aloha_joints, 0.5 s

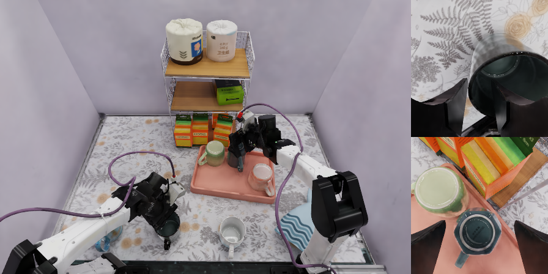R joints 15 104 74 -4 -22 -13, 468 -121 145, 65 56 -52, 66 -76 0, 90. L joints -33 69 44 -46 7 11, 176 176 66, 21 -26 -94, -71 -70 4, 34. Camera -97 12 862, 64 0 -77, 0 -100 0
[-0.581, 1.213, 0.760, -0.795, 0.118, 0.195, 0.38, 0.262, 1.811, 1.290, -0.072, -0.383, -0.233, 1.00]

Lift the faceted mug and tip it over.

[-0.579, 1.189, 0.957, -0.981, 0.095, 0.200, 0.38, 0.265, 1.861, 1.172, 0.100, -0.388, -0.228, 1.00]
